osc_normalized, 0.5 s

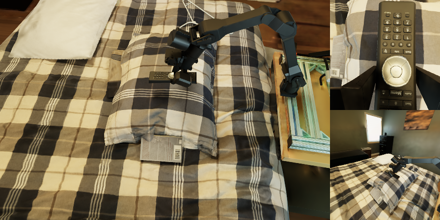R 482 114 287, 44 7 -90, 16 -99 -1, 45. Camera 381 857 1084, 11 -59 -80, -98 -18 0

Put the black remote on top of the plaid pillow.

[0.048, -0.171, 0.005, 0.000, 0.000, 0.000, 0.99]
